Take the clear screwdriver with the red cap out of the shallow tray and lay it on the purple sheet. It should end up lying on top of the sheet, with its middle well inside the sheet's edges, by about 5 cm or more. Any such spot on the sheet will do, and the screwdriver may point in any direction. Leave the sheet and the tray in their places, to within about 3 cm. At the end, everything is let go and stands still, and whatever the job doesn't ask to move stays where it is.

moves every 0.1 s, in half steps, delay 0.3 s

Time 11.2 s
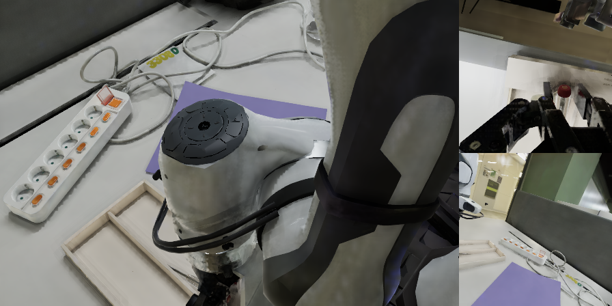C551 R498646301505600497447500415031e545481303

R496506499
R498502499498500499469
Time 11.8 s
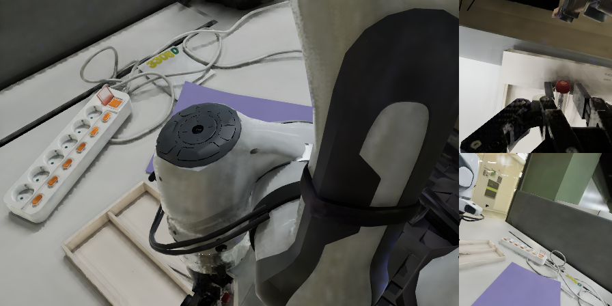C551 R496648301504600497447499415024e542483304

R506500500501500498482
R506500500501500498482
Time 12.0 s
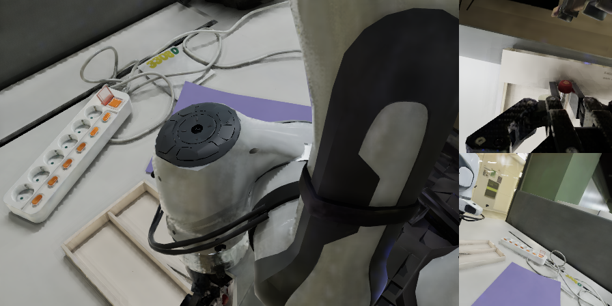C551 R496648301504600497447499415018e542483304

R506500500
R506500500
R506500500
R506500500
R506488500
R506476500
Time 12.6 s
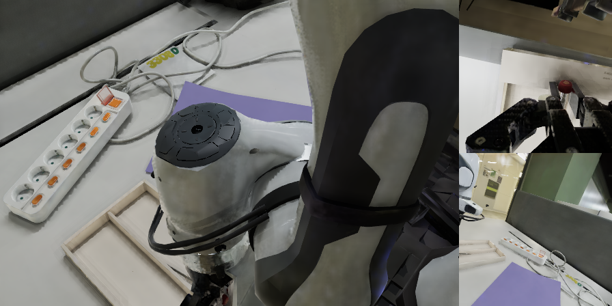C551 R496648301504600497447499415018e542483304

R507452505
R507428511
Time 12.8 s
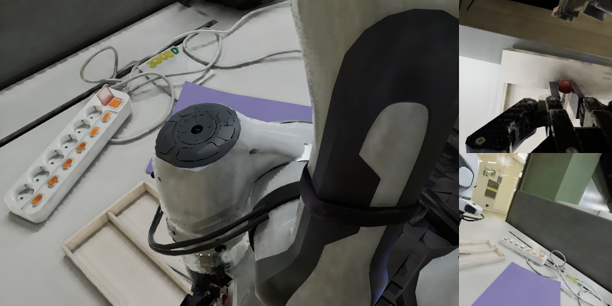C551 R496648301504600497447500415018e542483304

R508410531
R514402550
